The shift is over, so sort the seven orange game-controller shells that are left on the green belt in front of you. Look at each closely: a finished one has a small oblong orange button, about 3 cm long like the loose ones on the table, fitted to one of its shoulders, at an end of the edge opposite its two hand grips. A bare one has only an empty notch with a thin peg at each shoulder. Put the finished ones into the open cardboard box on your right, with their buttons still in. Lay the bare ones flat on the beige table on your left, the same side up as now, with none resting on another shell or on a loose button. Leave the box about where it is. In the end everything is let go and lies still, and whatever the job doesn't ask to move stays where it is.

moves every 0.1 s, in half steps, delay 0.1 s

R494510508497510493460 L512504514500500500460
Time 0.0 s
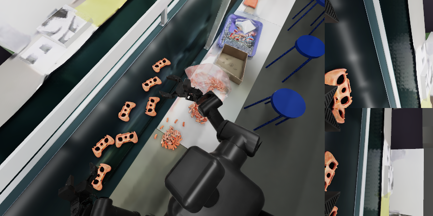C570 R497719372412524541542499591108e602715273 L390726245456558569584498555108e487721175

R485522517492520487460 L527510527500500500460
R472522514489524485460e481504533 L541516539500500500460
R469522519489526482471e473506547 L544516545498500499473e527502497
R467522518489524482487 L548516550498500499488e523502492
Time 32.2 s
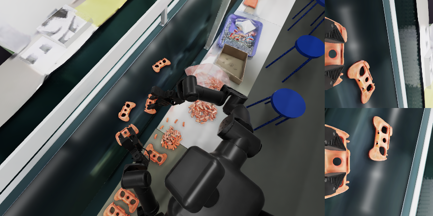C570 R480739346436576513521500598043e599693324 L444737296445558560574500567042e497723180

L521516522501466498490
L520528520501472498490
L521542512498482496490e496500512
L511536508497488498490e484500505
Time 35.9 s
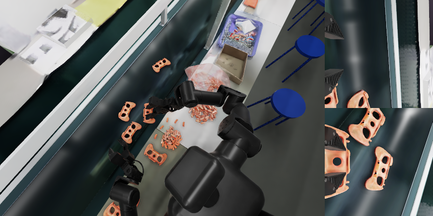C570 R476739327434575500500500600043e597692325 L430733274441559555568499574058e474712154

R487498429500478500490 L461488442500508503500
R488500427500478500490 L463490441499508502500
R488498427500478500490 L472492453500508500500
R490498429500478500490 L477492461
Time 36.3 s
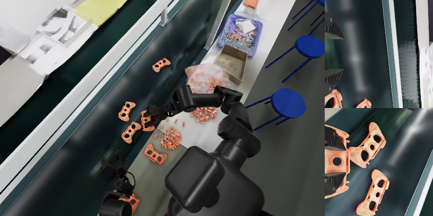C570 R473739311436576488482500598043e593693326 L422731261445558560573499568058e471702139

R491498427500478500490 L489496477e506488482
R494498426500478500490 L497498493
R494498426500476500490
R496498428500476500490
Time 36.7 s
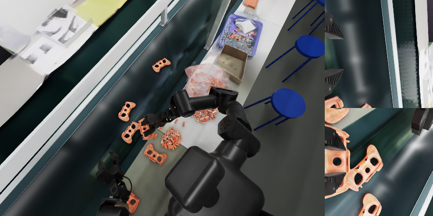C570 R472739296438576478467500594043e589693327 L420731259445558560573499568059e471699135

R496498428500478500490
R498498427500478500490
R500496426500478500490
R501496427500478500490
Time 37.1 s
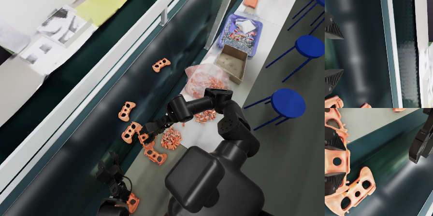C570 R472739284442576470455500589043e584694327 L420731259445558560573499568059e471699135

R501496427499476502490
R503498428499476502490
R503498428500478500490
R504498426502478501490
